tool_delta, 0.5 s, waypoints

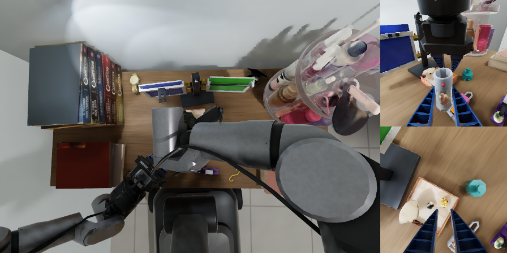R -5 642 39, 22 97 15, 56 0 -83, 22. L -96 609 -39, 68 11 73, 73 -1 -68, 26. Camera 700, -5 100 7, 100 5 0

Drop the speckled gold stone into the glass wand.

R499500535500500500499 L500500500500500500474
